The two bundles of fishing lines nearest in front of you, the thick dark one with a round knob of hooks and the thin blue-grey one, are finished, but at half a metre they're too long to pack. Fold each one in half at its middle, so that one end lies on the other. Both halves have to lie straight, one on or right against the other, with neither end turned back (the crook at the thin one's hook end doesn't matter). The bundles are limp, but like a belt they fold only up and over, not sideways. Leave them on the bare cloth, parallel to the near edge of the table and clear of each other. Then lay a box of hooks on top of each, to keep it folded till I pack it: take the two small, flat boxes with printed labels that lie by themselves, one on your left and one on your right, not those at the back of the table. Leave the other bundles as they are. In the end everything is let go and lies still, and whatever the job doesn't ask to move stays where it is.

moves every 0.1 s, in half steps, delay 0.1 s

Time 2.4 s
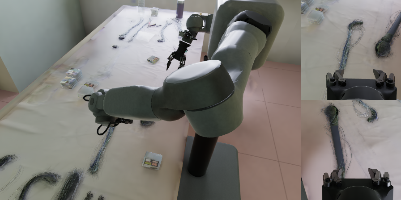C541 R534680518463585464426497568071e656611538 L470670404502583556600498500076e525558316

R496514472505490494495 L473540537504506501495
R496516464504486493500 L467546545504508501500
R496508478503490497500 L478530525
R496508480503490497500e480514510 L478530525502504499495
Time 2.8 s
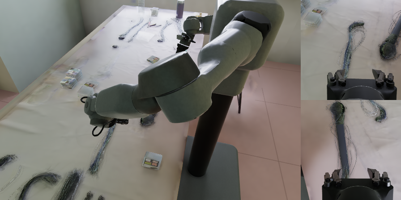C541 R534683513469588463422498563067e651612543 L465677411504581558600499495072e514559324

R497514474503488495500e470518513 L471538537506506498495
R492514467503488495500 L469542542504508501500
R494510481503492497500 L478530523
R497508482501492498495 L481522520502502499494
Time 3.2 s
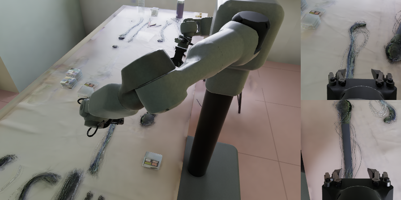C541 R533686508474589463418499557067e646614545 L461684418507580560600499490068e505562332

R497510484503494497495 L479520523504504499494
R498508486503494497500 L483522521
R499506488501494498500 L486518517502502499500
R498504492e489514497 L490514515
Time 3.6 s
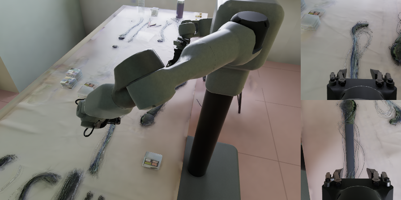C541 R533687504477590463415500553062e642615548 L457688423509579561599498488063e501565337

R498504494501496498500e491514492 L491512511502502501500
R498504492 L493508510
R496502495 L493508506
R498504494502498499500 L494506508
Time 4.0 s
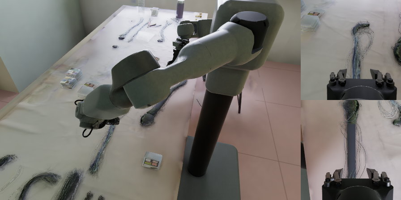C541 R533688503479591463414501551062e640617547 L456690425509578562599499487063e499567340

R498504494 L495508510e487496518
R498502494 L495508510502502499500e485496521
L495504504
L495502497
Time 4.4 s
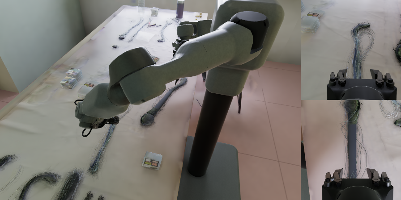C541 R533689502480591464414501550062e640618547 L455691427510577563599499486063e497567343

Re498508492
Re498508492
hold
hold
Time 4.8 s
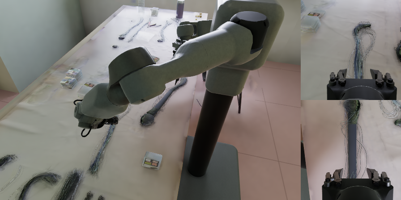C541 R533689502480591464414501550062e639618547 L454691426510577563599499486063e496568344

hold
R492526488500498500494 L504524515500500500494
R487552477500498500494 L506544529500500500494
R487566468499500498488 L510554535500500500488
R484568467499500498488e486558437 L505552532500498500488
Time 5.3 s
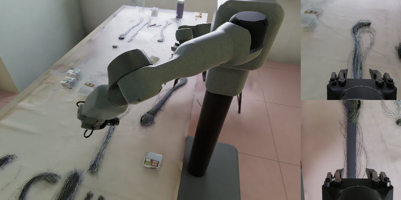C541 R531695500480591465413500550056e638622544 L456697430510578562599499486057e494570347

R488550474498500499491e493556431 L503540526500498500488e481516541
R490532474496502499500 L500526521500500500488e482506539
R494518487 L496514507498502501492
R498512494e502524458 L495506504
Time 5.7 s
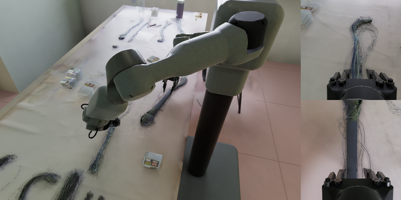C541 R529704495480591464413501550046e636630535 L457704435510577563599499486041e491574354

R501508498499500498494e503520462 L500506500500498500488
R500504494498504499494 L500502500500498500494e496496507
R502502499500502500488 L500500500500500500488e496494507
R502504501500500500488 L499498502501502502488
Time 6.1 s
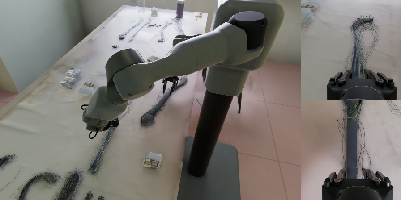C541 R528705495480591464413501550040e636632531 L456705435510577562599498487031e491574355

R504504501499500498488 L498498501501500502488
R504502501499500498488 L498498501500500500488
R504502499499500498488 L500500500500500500489
R502502499500500500488 L498500501500500500491
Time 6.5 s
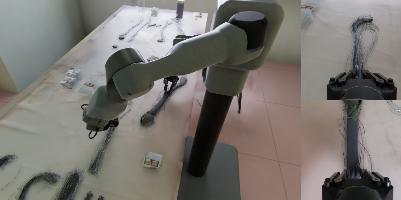C541 R528705495480591464413501550026e636632531 L457705435510577563599499486017e491574356

R502502499500500500488 L498500501500500500494
R502502499500500500494 L500500500500500500494
R502502499500500500494 L500500500500500500504
R503478503498500501494 L504474505
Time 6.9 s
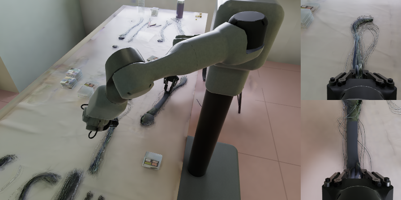C541 R528705495480591464413501550026e636632531 L456705435510578562599499486017e490573356

R502456508498500501504 L507448510498500501500
R501430531491494505500 L520428532488502503500
R504418549482488509500 L539424549480504504500
R506418569482490511500 L552418564480506502500
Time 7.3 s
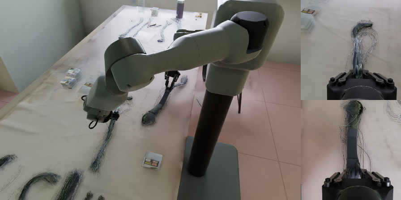C541 R530695497481588457411503546026e638629534 L458695438508582557599499487017e490565354

R508422571482492509500e517446560 L553420562480506502500
R507424569481492507500e513438567 L551422560480506504500
R512426576485488506500 L549420563480506504500
R510424572484488509500 L548420563478506504500
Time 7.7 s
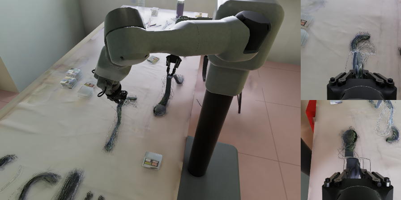C541 R532678508479578441408504538026e641620544 L467680449508590543599499485017e489551361

R506422569482490509500e504436557 L545418562478506504500
R507424567482492509500e503408576 L545418562480506504500
R512426571485490506500 L542422559478506504500e507414596
R516428568483488505500 L542422559478506504500e515406610
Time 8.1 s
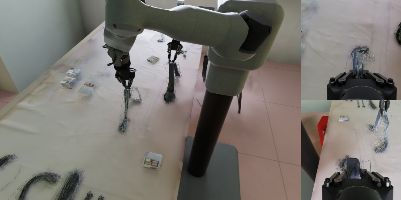C541 R533661519479566428405502530026e641607555 L477664461507596527598498483017e488538374

R511426566483488507500e482372576 L536422552477506507500
R513428567485488504500e474354574 L538424551479506506500
R516430564484488503500 L538422560479506506500e579384644
R512464540492492500500 L513452532487502506500e561424595
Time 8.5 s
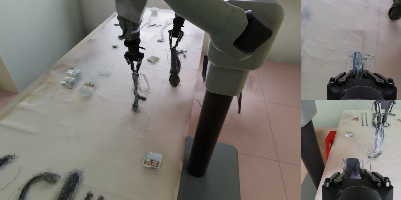C541 R535644532480552417403499523026e638586567 L486648472506599511598497480017e494520396

R508502514 L492484509497500505500
R506504498 L491502492
hold
R497496497
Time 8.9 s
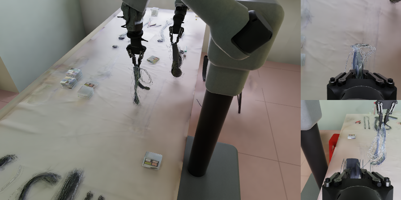C541 R537642535483551416402501520026e635575571 L487644475503600507598498479017e500512406

R497496497
hold
hold
R492512473 L494514473
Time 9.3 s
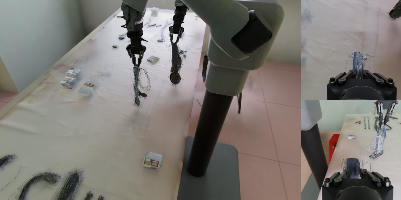C541 R537642535483551416402500520026e635575572 L487644475503600507598498479017e500512405

R485526448 L487526448498500501500
R491534434498498499500 L484534432e498498480
R491534434 L487532435e499498482
R491534434e468470518 L481528428496500501500
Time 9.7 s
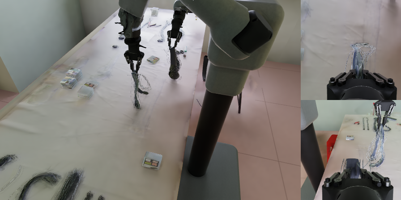C541 R533646526481550416402499521026e633573573 L484649466504600507598498479017e499512401

R491532434e462468519 L482526430
R494530431 L485526434
R492528429 L484526432
R492526429 L484526432
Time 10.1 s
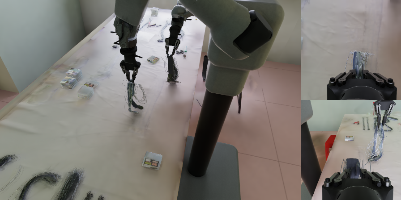C541 R529652513481550416402499522026e626568576 L480654452503600506598499479017e498512395

R492526429 L486524431501500498500
R492526429503496497500 L486524431
R494524429503496497500 L486524429
R494524429 L486522431
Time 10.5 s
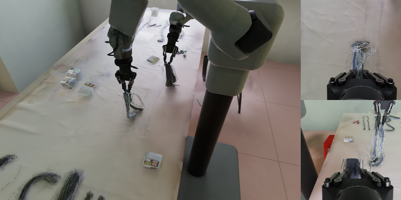C541 R525657500481551416402499522026e615564579 L476658439503600507598498479017e497514386

R494526429 L486524431502500499500
R494526429 L486522431
R494526429505496496500 L486524431504498499500
R494528429507496496500 L485524434506500498500
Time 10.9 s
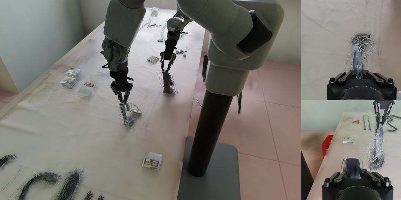C541 R521661486481552417402499522025e599560581 L473663426504600509598498479017e497516378

R493524427505496496500 L484526432506500498500
R494528429509496495500 L483528434508498498500
R491530428513496494500 L484530432512498497500
R491526428513496496500 L482530432512498497500e506534427
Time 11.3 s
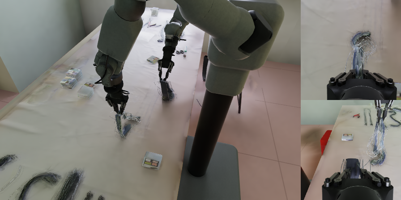C541 R518667474482558421403500522025e582559579 L469668413505599516598499478017e498519367

R493528427513496496500 L482530432512498497500e508538429
R493528427512496497500 L482530437513498496500
R493528427512494497500 L483530434512498497500
R492530429513496496500 L480530433512500499500
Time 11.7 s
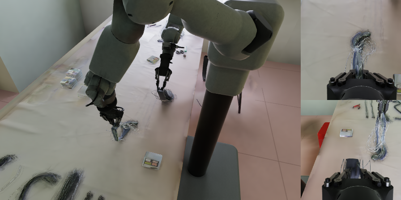C541 R514673461484566427402500522025e564560574 L466674400507596525598498478017e499526354

R491528428513496496500 L480530433512500499500
R493526427512496497500 L480532431512498497500
R491536432512496497500 L481538435512498497500e507554454
R490544436513496496500 L482546437512498499500e507562458
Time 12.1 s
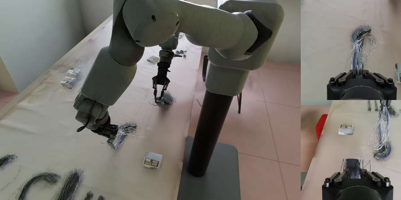C541 R511679448486573434402501522025e547564565 L463680388510593535597498478017e501534345

R493540446512496497500 L484540453512498499500
R494544450512496499500 L485544456512500497500
R491556455514498498500 L484554459512500499500
R498538465510498497500e470538461 L489542468506498498500
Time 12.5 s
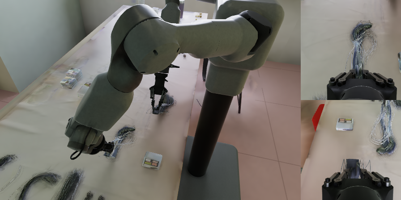C541 R509689438488580441402501521025e535570553 L460689378511589544597499477017e501546340

R499540469510498497500e474540462 L490542472508498498500
R492554467512500497500 L485550475514500498500e497574490
R496542472508500498500 L495544470508500498500e504560486
R500526479512498497500 L492526479510498499500
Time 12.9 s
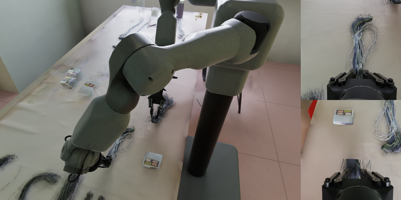C541 R507698432489584447402501521025e528577544 L459698373513586550597498478017e499558339

R499524488520500496500 L489516491520500498500
R495510483512498499530e468490453 L496516487512498499539
R500500485502498499530e479482471 L496510487500498500539e514522483
R497500503502498501522 L494498502500500500529e514510483
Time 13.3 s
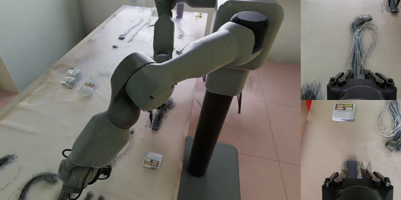C541 R508701429492589454402502521040e523578537 L458701370514581557598499478035e500566338

R497502505502500501506 L495498506502500499510
R501470510500500500517 L501478502500500500514
R503440518500500500516 L502456501500500500513
R501428546501502502516e516422541 L511440503497502503516e544456450
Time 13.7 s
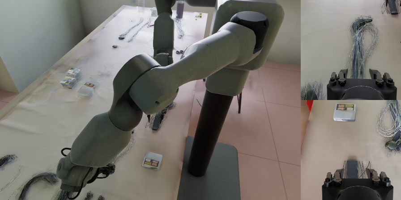C541 R508698430492589455402502520063e523574537 L458698370514581557598498478061e503565334

R506432571501504502508e530412554 L524436505492504502510e556452442
R510438591502504501509 L532428518494504502511
R510438593500506500506 L535428519493506504507
R508438591501506502508 L541432513490506503509
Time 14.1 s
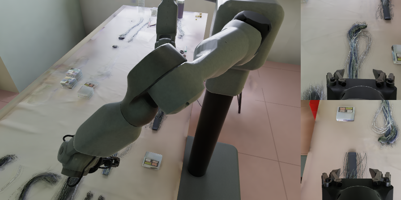C541 R511685443492589455402502522077e530559547 L463686369514585551597499477077e513556324

R508438591501506502506e574418562 L542432515490508503506
R509438589501506502508e581418556 L538430516491508505509
R506438592501506502506 L537430514490506503507
R502462556 L522456512496504501500
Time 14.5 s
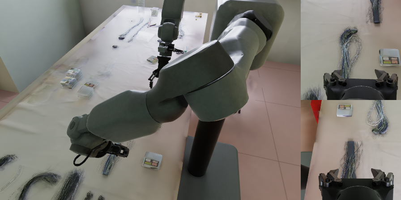C541 R514673460491589455403502524086e543546559 L471673369514589543596498473086e527551316

R492486523 L503482512e519510488
R497498505
hold
hold
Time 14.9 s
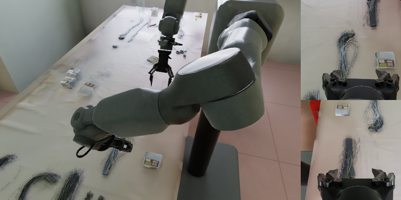C541 R514670465489589455403501526088e550542563 L473670371514589543596498472088e532552313

hold
hold
hold
hold
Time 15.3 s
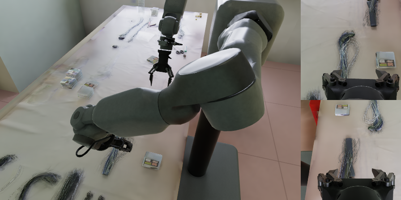C541 R514670465489589455403501526088e551541564 L473669371514590542596498472088e532552312

R500504529502502499500 L506504500498500501500
R500508558502504499500 L513508502
R497510576502508499500 L516508506497500503500
R494506552502506499500 L509504504
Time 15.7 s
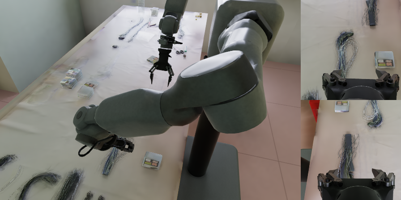C541 R515671472489589456404502527088e555541566 L475671371514590541596498472088e533553312

R494506550502506499500 L510504507
R497508561500506500500 L511506503498500501500
R496512578502508499500 L516510504496500501500
R494506552502506499500 L507504504
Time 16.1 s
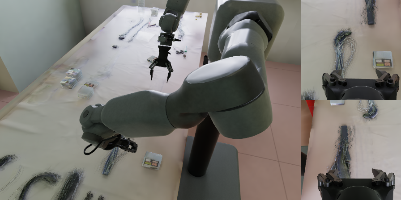C541 R515672483488590457404502530088e563540570 L477672371513591539596498472088e535554311

R494504550501506502500 L510504505
R497508561500506500500 L513506502498500501500
R496512578502508499500 L518510503496502501500
R494506552 L509504504
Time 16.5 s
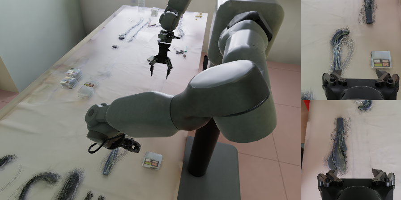C541 R514674495487590458405502533088e571540573 L480674372513592537596498471088e537556310

R496506551502506499500 L510504505
R497508561502506499500 L511508503498500501500
R494510579502508499500 L516510504496500501500
R496506549e537514512 L509504504
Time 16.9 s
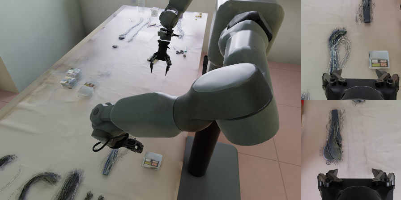C541 R514675506486590459407502535088e578540575 L482675372513593535596498471088e538557309

R494506552502506501500e537516512 L510504505
R497508561 L511506503496500501500
R496512578502508499500 L518510503
R494508552502506499500 L510504505
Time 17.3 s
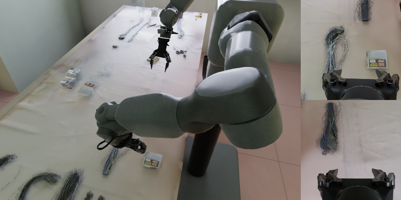C541 R514677518485591460407502538088e585542577 L485677373512594533596498471089e540558308

R496506549502506499500 L509506504499500502500
R499508563 L511508503
R496510580502508499500e538520508 L519508507498500501500
R496506551502506499500e529518506 L509504504
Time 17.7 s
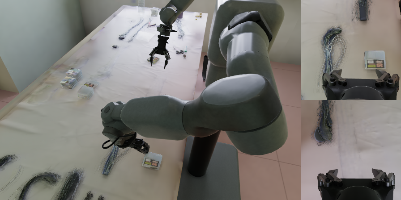C541 R514679529485591461409502541088e589543578 L488678373511594532596498471089e542560308

R496506549501506502500 L507504504498500501500
R497508561500506500500 L511508503496500501500
R496512580502508499500 L518510505
R496506551 L514506504
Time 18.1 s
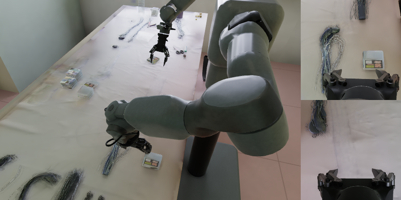C541 R514680540484591462410502544088e594546579 L490680374511595530596498471089e543561307

R498508551502504499500 L511506503498500501500
R499508563502504499500 L513508502496500501500
R501514581504508499500 L518510505496502501500
R502510549502506499500 L511506503
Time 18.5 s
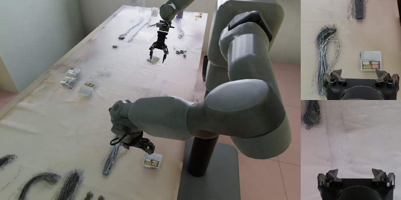C541 R513681552483592464411501546088e595547579 L493681374511595528596498471089e544562307

R502510549501506498500e507514502 L513506502e512512497
R501510562 L515510502498500501500e513514496
R498512580502506499500 L518510505496500501500
R500508552504506499500 L510506505
